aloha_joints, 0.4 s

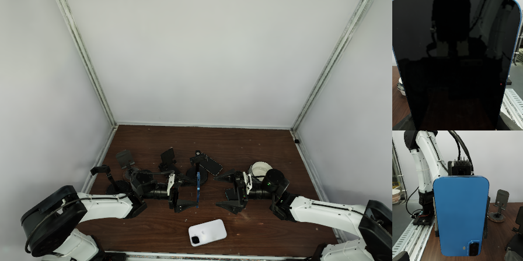R joints 46 84 36 47 -45 1, 187 -32 251, -2 100 -1, 100 2 -2, 88. L joints -44 87 31 56 47 -1, 190 47 220, -2 -100 -1, -100 2 2, 71. Camera -124 49 876, 69 0 -72, 3 -100 2
[-0.763, 1.520, 0.533, 0.985, 0.829, -0.009, 0.80, 0.804, 1.458, 0.633, 0.814, -0.789, 0.014, 1.00]

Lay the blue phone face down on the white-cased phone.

[-0.860, 1.643, 0.615, 1.051, 0.733, -0.027, 0.64, 0.804, 1.458, 0.633, 0.814, -0.789, 0.014, 1.00]
